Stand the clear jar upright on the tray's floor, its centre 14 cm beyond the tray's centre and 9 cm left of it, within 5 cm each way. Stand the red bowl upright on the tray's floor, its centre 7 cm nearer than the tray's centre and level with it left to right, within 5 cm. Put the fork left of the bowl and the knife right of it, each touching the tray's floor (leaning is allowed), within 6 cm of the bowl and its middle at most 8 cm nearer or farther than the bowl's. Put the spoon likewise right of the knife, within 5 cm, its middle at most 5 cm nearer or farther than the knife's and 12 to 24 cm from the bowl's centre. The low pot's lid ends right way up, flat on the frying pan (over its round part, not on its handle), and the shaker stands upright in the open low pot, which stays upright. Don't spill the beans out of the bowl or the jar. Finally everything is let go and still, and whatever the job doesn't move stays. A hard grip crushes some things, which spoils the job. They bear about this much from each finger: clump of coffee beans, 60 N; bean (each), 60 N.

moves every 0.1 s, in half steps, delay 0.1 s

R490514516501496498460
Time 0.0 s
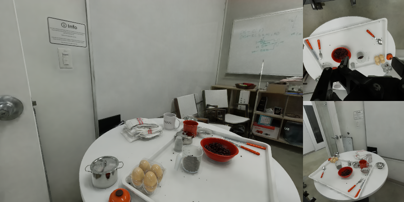C514 R609490343476597508427487433086e723429268

R478530533501490498460
R468546552501486496460
R460558567500482494460
R456564574500480494468
R452564579501478492476
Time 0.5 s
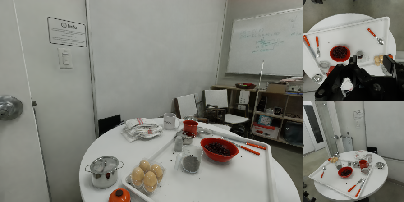C514 R605496348476597507431488428052e718423273

R450560580501478492485
R448556579501478492494
R447554581501478492500
R445554583500478494500
R445556583500478494500
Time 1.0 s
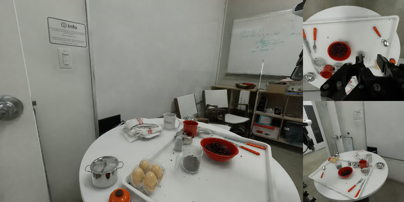C514 R598508360479598505440491421033e702411287

R443556582500478494500
R443558582503476492500
R441558581503476492500
R441558581503476492500
R441558581502478494500
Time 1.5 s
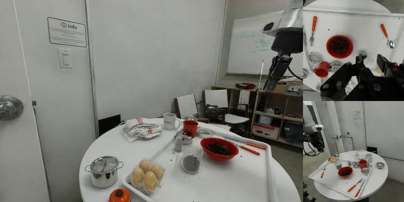C514 R590519373482598502450493414033e685405302

R440560583502478494500
R440560583502478494500
R439560581501478496500
R439560581501478496500
R437560580501478496500
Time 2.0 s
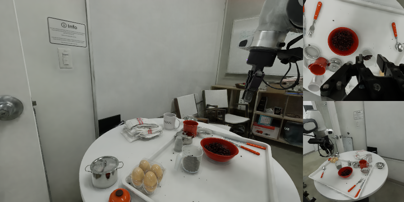C514 R583530385486599501461495408033e667406316

R436560582501478496500
R436560582501478498500
R438560584501480498500
R441560586501480498500
R443560588503480497500
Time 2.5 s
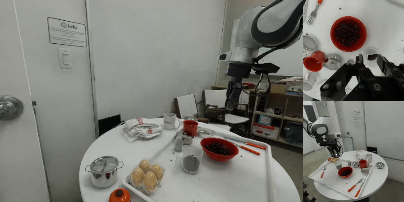C514 R574541397489599500473497404033e652412328

R443560588501480496500
R441560586501480496500
R442560584501478496500
R443560582499478496500
R443560582499478496500
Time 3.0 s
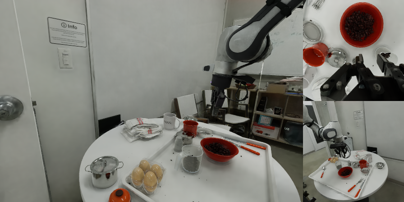C514 R566553410492600500484499401033e639423339

R443560582499478496500
R445560583499480496500
R445562583499482496500
R445562583499482496500
R445562583499482496500
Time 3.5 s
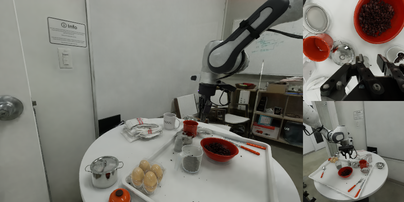C514 R558564422494600500495500400033e630436348

R445564583499482496500
R448564579499482496500
R457548564501486498500
R462544557501484498500
R467538548501484498500
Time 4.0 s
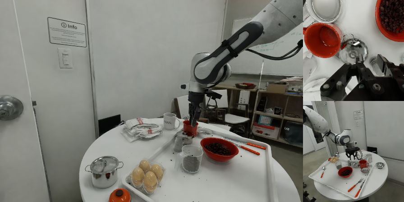C514 R551576433497600499503500400033e624453356

R468532544499484497500
R471528541501486498500
R478518533501490498500
R482516528501490498500
R486514523501490498500
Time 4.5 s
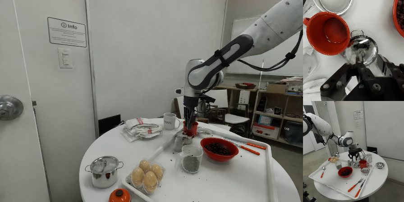C514 R548582438498600500510500401033e622463360

R487514521501488498500
R489514520501488498500
R489514520499488497500
R489514520499488497500
R490510518500490500500
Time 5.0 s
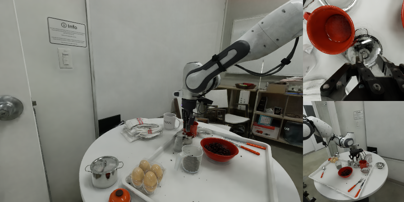C514 R547585440500600500515500401033e621469361

R492504516500494500500
R494500513
R494496511
R494494511
R497494509
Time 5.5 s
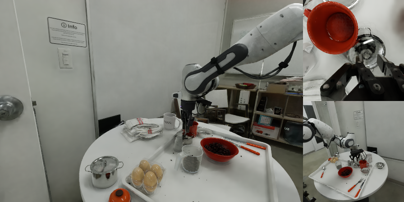C514 R546587441500600500517500401033e621472362

R497496508
R498498506
hold
hold
hold
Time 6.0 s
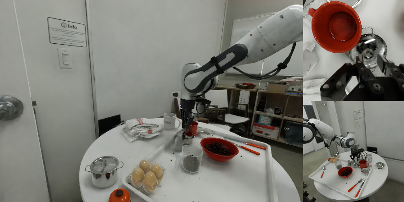C514 R546586442500600499518499402033e621473362

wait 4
R501510496
R502522494
R502532494
R501536496
R497528501
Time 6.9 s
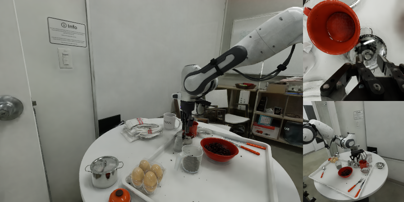C514 R546589441501600498518498402033e621474362

R494516504
R491508508
R491504508
R493504508
R494504506
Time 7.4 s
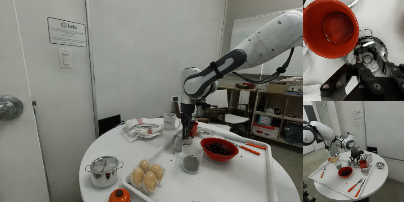C514 R546591440501600498519498402033e621476363

R494506504
R497506503
R497504501502500501468
R498502499502500501468
R500500500500500500471
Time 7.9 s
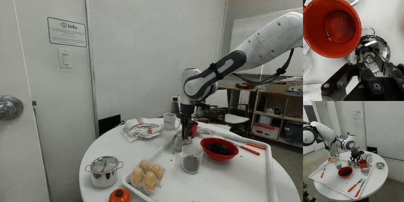C514 R546592441500600500519500402025e621477363

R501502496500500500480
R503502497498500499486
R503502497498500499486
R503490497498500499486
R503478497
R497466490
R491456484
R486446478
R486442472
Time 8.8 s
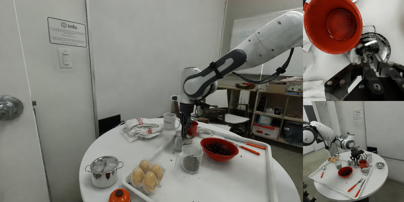C514 R544590441499600500519501402015e620476362

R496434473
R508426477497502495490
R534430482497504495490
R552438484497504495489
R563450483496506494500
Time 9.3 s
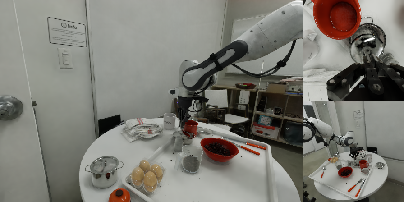C514 R541581440498600501521502402003e620471361

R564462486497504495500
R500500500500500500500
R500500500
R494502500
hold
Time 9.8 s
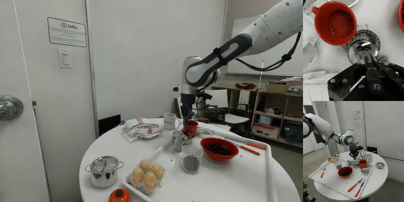C514 R545579439499600500519500402001e622465361

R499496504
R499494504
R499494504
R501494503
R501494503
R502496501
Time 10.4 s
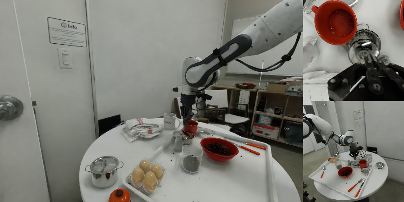C514 R544579440499600500520501402001e622465361

R502496501
R502496501
R492504504497502501532
R484512505497502503532
R479518506494504504529
R480524504494504506520
R483528501494504504513
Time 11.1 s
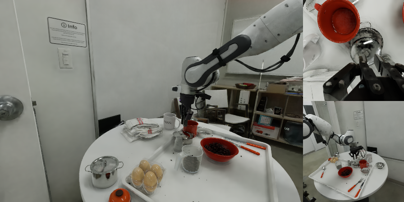C514 R543579441497600501520502402024e621467361

R488530498492504504500
R488528498494504504500
R489528496494504504500
R489528496494504504500
R488522498494504504500
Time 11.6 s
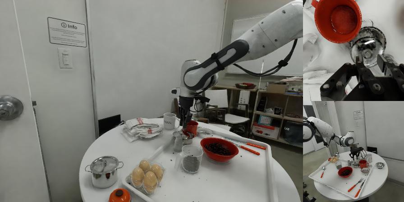C514 R542583441497600501520501402033e621470362

R490518499494504504500
R490512499494504504500
R491510497495504503500
R491508495495504503500
R491508495495504503500
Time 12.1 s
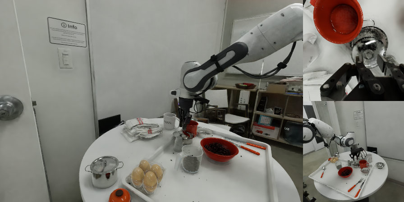C514 R542584442497600501520501402033e621472362

R496508494495504503500
R497506497
hold
hold
hold
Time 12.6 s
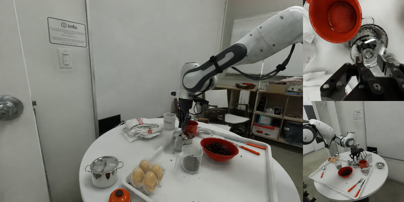C514 R541585441495600499518499402033e621474363

hold
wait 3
R501514496
R502528494
R499536496
R499540497
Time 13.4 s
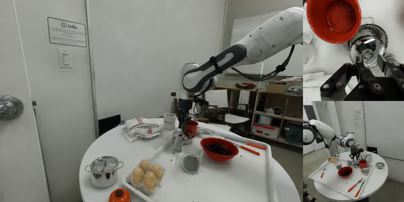C514 R541587440496600498518499402033e621475363

R495530503
R494518506
R491508508
R490502509
R491502508
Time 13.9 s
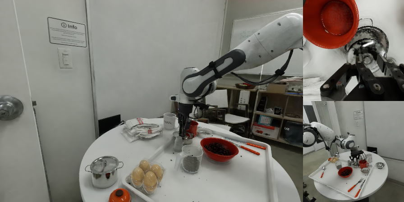C514 R542591439496600497518497402033e621478363

R491504508
R494506506
R497506503
R497504501502500501468
R500502500500500500468
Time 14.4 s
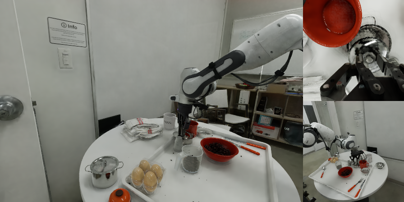C514 R541592440495600498518499402031e621479363

R500500500501500498471
R501502498501500498480
R503504497499500497486
R503504497499500497486
R503490497499500497486
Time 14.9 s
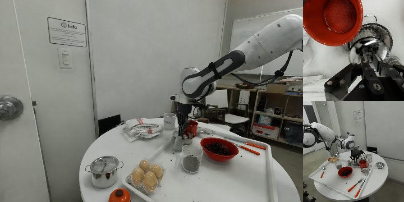C514 R540591441495600499518500402015e620479363

R503478497
R502464494
R500450494499498496490
R503434492501498492490
R504420493501500490490
R520416490502500488490
R535418489502500488490
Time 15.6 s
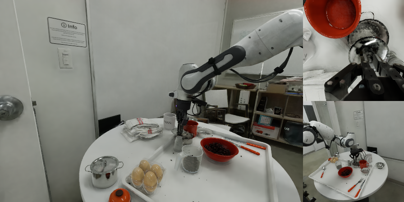C514 R538585440496600499518500402015e620476362

R549436485501500490490
R557454481501500490490
R558468479501500492490
R553474480500498494490
R548476483
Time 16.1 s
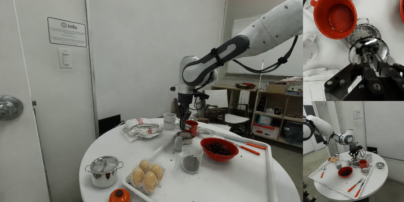C514 R541578439499600499518499402015e621468361

R546476484
R545474486
R540474488
R535474491
R530476491
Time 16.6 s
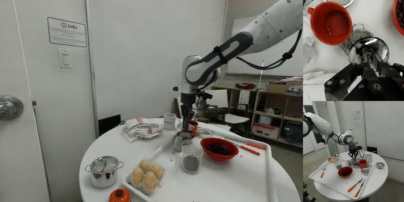C514 R545577437500600499517499401015e622463360

R525478494
R525480496
R523484493
R523494489
R519504487
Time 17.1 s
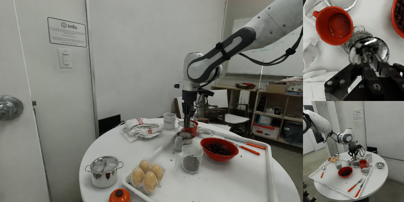C514 R546574438499600501518501402015e623460359

R512512489
R506514494
R501510498
R497504501
R494500504
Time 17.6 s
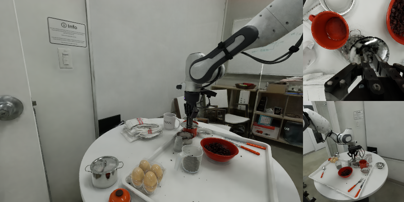C514 R549575436501600499519499402015e623457359

R494500504
R494500504
R494500504
R494500504
R494500504
R495500503
R496502501
R497504501
R498504499
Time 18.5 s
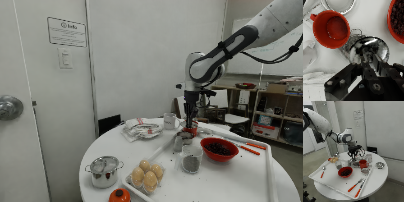C514 R548574436500600500519500402015e624457359

R498504499
R517506512
R535508527
R557508543
R573506552
R580506557
R581506553
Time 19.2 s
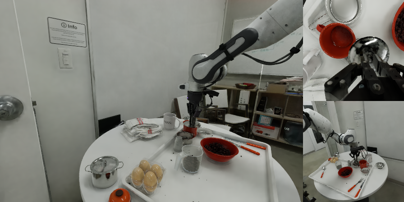C514 R556575443501600499519499402015e626458362

R581510548
R578512545
R578514545
R576516545
R576522545
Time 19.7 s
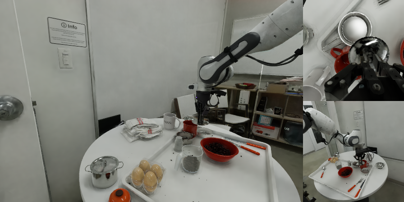C514 R570577454501600499519499402015e632459367

R574528544
R565540539
R554548535
R532538524
R510540514
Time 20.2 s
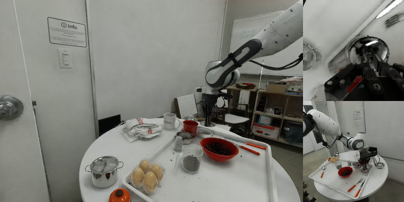C514 R584583461501600499519498402015e636461371

R493538508
R487528506
R479526506
R475522504
R473520504
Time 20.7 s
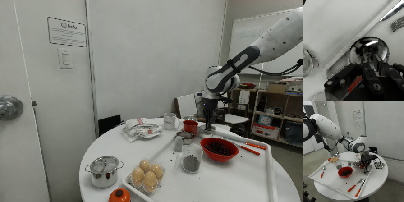C514 R585589462501600499519498402015e636466373

R478514503
R480514502
R482514502
R484516503
R487516502
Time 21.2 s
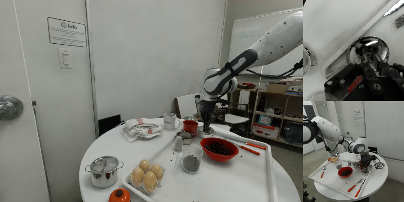C514 R582592462501600499520499402015e635470373

R489518501
R489512501
R491508501
R491504501
R491500501
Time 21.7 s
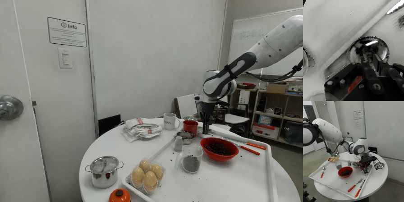C514 R582594462501600499520499402015e635472373

R492500499
R492500499
R494500500
R494500500
R496500501
hold
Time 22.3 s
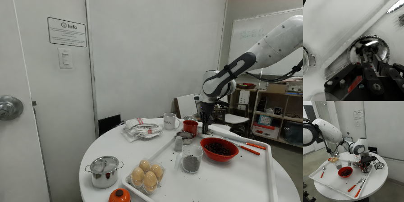C514 R581594462501600499520499402015e635472373

hold
hold
hold
R501500498500502500516
R500500500500500500516
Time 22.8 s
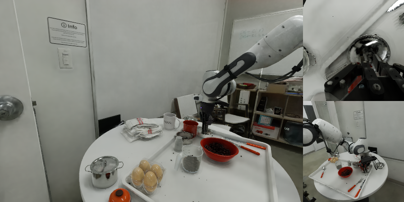C514 R580594462500600500519499402015e634472373

R501500498500500500516
R501500498500500500514
R501474498500500500506
R501450498
R493414489
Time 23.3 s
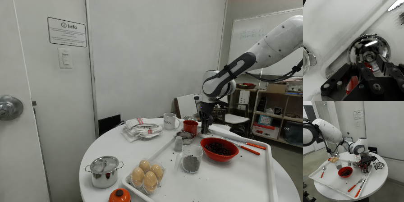C514 R580594463500600500518500402031e634471373

R488386479
R477388456497500497525
R470402433495500496525
R461434417493500496522
R457460407494500494514
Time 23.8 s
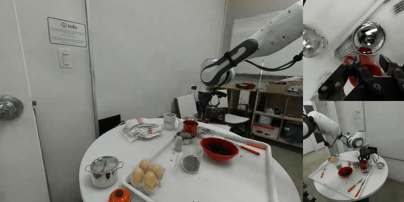C514 R572578462498600502518503402046e633464370

R456478405494500494506
R456488407496500494500
R455490413496500494500
R454488417
R455486421
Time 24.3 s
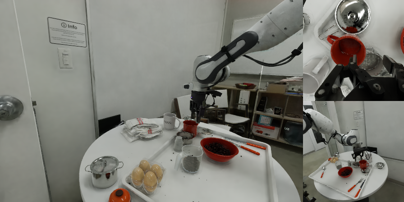C514 R559576448499600500518501402056e628459364

R454486423
R454488423
R454488425
R454492425
R458494431
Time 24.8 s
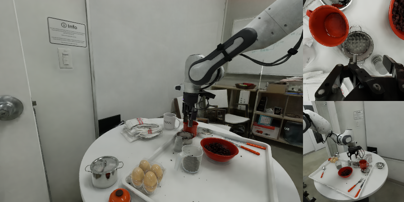C514 R545576434498600499518500402056e623459359

R475496449
R482500460
R487504468
R489508471
R488510473
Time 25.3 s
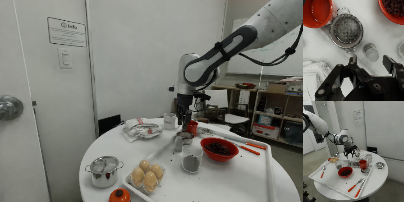C514 R537576425498600499518499402056e619459355

R494508481
R496510488
R497510495
R497512497
R497514497
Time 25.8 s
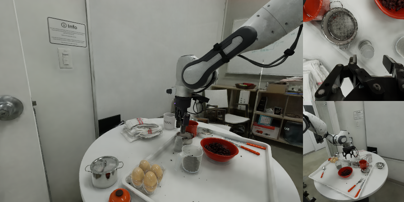C514 R534578421499600498518499402056e618460354

R495516496
R494514498
R496510501
R499506504
R500502506
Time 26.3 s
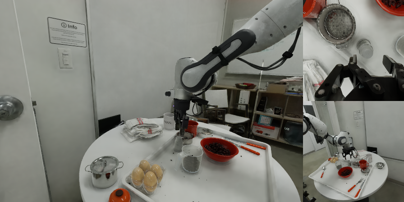C514 R533581419499600498518498402056e617462354

R502500507
R502498507
R504498506
R503500503
hold
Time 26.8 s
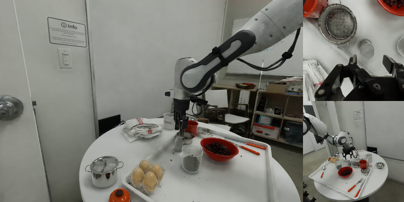C514 R533581420500600499518499402056e617462354

hold
hold
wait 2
R504520499
R505540497
R504554499
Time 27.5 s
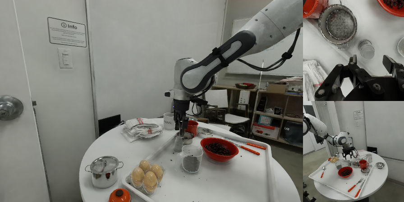C514 R534582420501600500518500402056e617463354

R499560502
R497544503
R494526504
R494510504
R494500504
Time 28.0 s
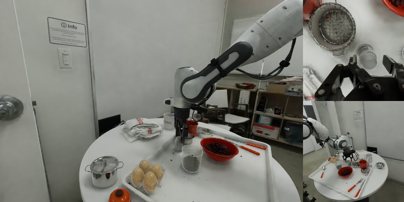C514 R535591419502600499518499402056e616468355

R494498504
R497500503
hold
hold
R499504502502500501460
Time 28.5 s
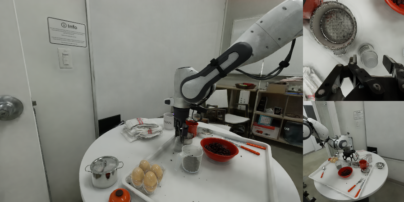C514 R534591420501600499518499402056e616468355

R500504500500500500460
R500502500500500500460
R500500500500500500460
R500500500500500500465
R500500500500500500465
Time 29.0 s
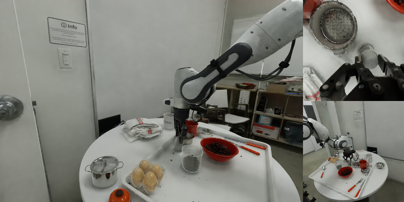C514 R534591420501600500518500402036e616468355

R500476500500500500465
R500450500
R504414506
R511386510
R528384522
